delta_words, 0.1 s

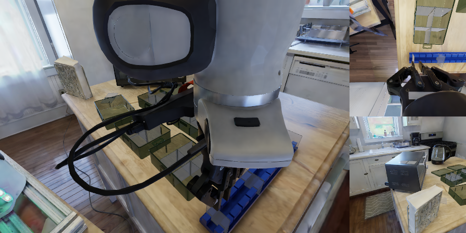R 67 291 189, 2 100 1, 75 -2 66, 22. Camera 384, -2 54 84, 100 4 0

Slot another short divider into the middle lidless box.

R right 2 up 2 near 8 tipleft 1 close 1
